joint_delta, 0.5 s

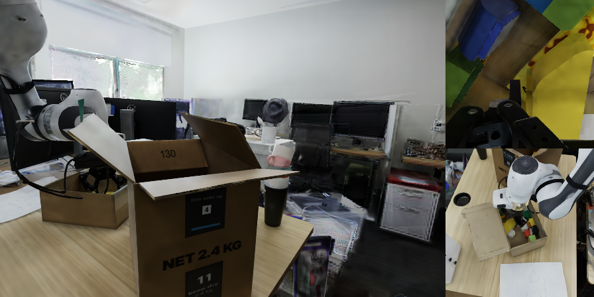R joints 10 17 4 -139 -9 166 -39, 514 128 54, 16 1 -99, -87 48 -13, 59. Camera 136 -593 382, 80 57 -20, 59 -81 5

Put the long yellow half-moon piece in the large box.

R505527494514494512505501
